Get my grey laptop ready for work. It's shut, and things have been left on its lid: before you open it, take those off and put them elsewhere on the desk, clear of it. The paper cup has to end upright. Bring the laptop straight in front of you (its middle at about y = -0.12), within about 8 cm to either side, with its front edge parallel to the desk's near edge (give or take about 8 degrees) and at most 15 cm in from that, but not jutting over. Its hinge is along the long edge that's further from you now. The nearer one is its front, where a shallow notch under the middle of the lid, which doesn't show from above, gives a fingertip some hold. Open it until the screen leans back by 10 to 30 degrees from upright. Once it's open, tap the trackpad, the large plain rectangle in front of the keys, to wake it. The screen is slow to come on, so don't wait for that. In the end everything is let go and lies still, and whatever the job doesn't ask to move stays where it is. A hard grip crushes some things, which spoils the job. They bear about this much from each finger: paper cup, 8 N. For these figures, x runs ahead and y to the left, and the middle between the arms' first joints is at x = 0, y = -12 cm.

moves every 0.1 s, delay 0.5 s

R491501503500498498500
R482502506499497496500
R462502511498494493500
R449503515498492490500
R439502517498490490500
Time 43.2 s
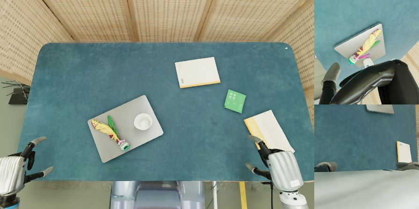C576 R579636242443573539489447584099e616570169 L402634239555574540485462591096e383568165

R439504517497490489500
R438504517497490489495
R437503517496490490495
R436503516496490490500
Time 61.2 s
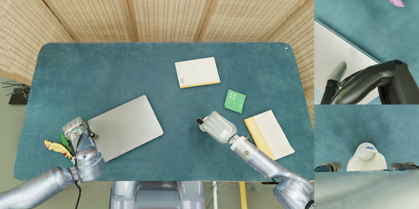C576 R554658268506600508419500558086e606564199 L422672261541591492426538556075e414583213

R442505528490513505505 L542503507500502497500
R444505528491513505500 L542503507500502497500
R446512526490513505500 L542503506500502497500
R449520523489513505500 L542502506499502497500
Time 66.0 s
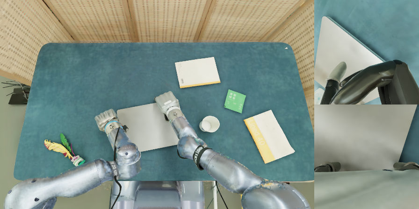C576 R505674286481594472457517589090e549570224 L454668268540590483442539571079e433582221

R506501473491499497500 L510500489500534500500
R505501471490499497500 L511499490501533500500
R504503473491499498500 L525500477511529500495
R503505474492499498500 L539500465520526498495
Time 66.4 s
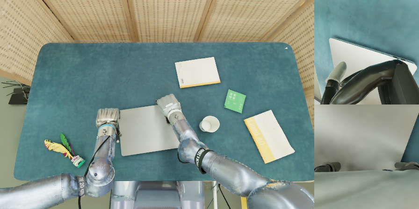C576 R507673282483594469459522588092e550566225 L454664266526590466482539590079e417574219

R502507478494499499500 L548501457523525497493
R500509481495499500500 L542499463525523498495
R500510483495499500500 L543498463524523497494e503538471
R500510483495499500500 L544498463524524497500e509531479
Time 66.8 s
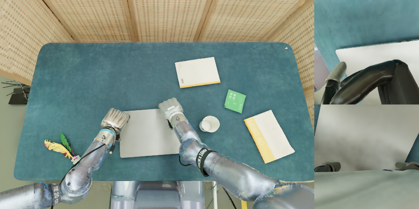C576 R510670276487592462460530586094e548558226 L459664261508592462525535590078e408571213

R500510483496499500500 L545500462525525498494
R500510483496499500500 L546502460524524498500
R500510483495499500500 L535507470521521498500
R500510483495499500500 L523511480518519498500
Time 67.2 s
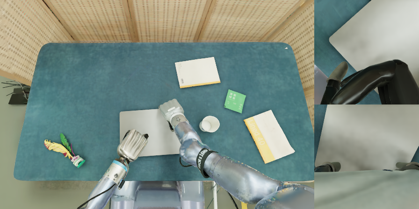C576 R511669274488591460460533586094e547556226 L477664246502600492557506582068e404589200

R500510483496499500500 L511510491513513499500
R500510483496499500500 L507507495509509498500
R500510483495500500500 L503503498504504498500
R499510483495500500500 L502500498
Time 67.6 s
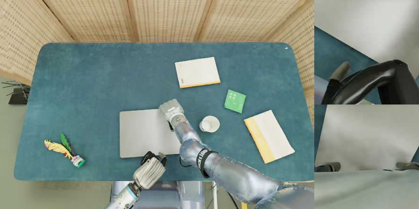C576 R511669274489591460460533586094e547556226 L494666231507597524581480555061e410600194

R500510483496499500500 L502498498
R500510483496499500500 L502499499
R500510483495499500500
R500510483495499500500
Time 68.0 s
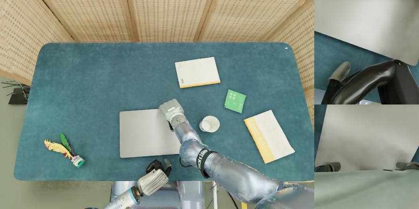C576 R511669274489591460460533586094e547556226 L498670228514592538588471537061e416605193

R500510483496499500500
R500510483496499500500
R500510483495499500500
R499510483495499501500
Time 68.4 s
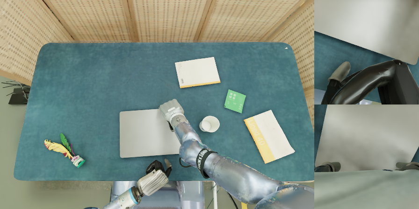C576 R511669274488591460460533586094e547556226 L498670228514591538588471537060e417605193

R499510483495499501500
R500510483496499500500
R499510483496499500500
R499510483495499500500
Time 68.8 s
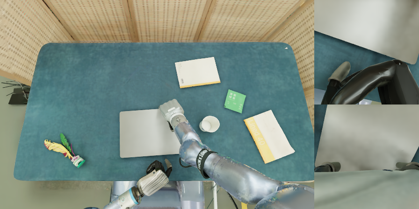C576 R511669274489591460460532586095e547556226 L498670227515591538588471537060e417605193

R499510484495500500500
R499510484496499500500
R500510483496499500500
R500510483496499500500
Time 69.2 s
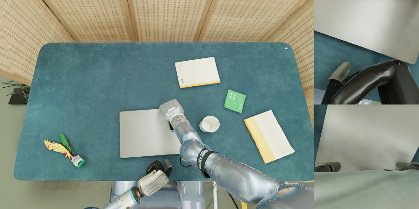C576 R511669274488591460460532586095e547556226 L498670227515591538588471537060e417605193

R499510484495499500500
R499510484495499500500
R499510483496499500500
R499510483496499500500
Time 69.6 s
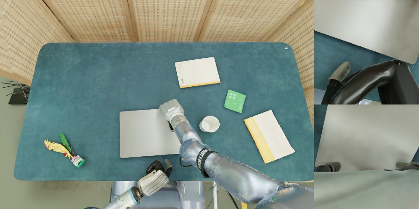C576 R511669274488591460460533586095e547556226 L498670227515591538588471537060e417605193

R499510484496499500500
R499510484496499500500
R499510484496499500500
R499505490496499501500
